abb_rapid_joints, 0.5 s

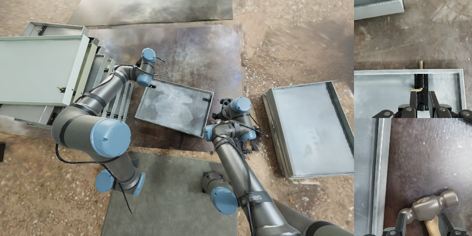R joints -73 -96 -124 -51 90 19, 465 -333 89, 1 -2 -100, -5 -100 2, 44. L joints -92 -129 -78 -61 109 -83, 725 254 98, 7 35 -93, 98 -17 1, 17. Camera 281 -87 836, 20 9 -98, 12 -99 -6
T_ROB_R: MoveAbsJ [-73.2,-95.8,-123.6,-51.1,89.8,19.2], vmax, fine, tool0;
T_ROB_R: g_MoveTo 44.3;
T_ROB_L: MoveAbsJ [-92.5,-129.2,-77.7,-61.2,109.2,-82.5], vmax, fine, tool0;
T_ROB_L: g_MoveTo 17.3;

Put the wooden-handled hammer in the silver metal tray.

T_ROB_R: MoveAbsJ [-75.0,-90.2,-132.5,-49.1,90.9,-4.0], vmax, fine, tool0;
T_ROB_R: g_MoveTo 49.6;
T_ROB_L: g_MoveTo 17.7;
